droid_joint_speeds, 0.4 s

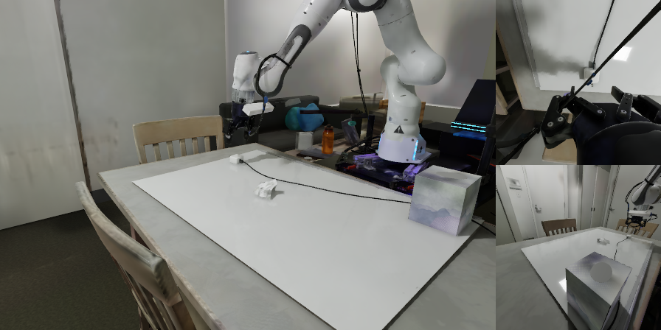R joints -20 30 -19 -117 6 152 39, 481 -406 92, 3 -17 -99, 99 16 0, 87. Camera 1177 637 421, -55 -77 -32, -81 58 0

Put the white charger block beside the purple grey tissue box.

[0.03, 0.00, -0.03, 0.00, 0.03, 0.00, -0.01, 0.00]
